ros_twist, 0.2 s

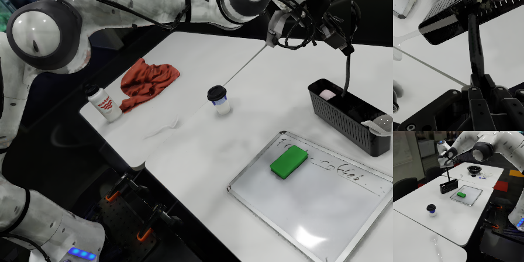R 778 -343 270, 18 -46 -87, 84 54 -11, 13. Camera 211 -624 681, 30 72 -63, 66 -63 -41

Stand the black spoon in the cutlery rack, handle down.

twist: {linear: {x: 0.000, y: 0.001, z: 0.000}, angular: {x: 0.01, y: -0.03, z: 0.01}}
gripper: {position: 0.000}
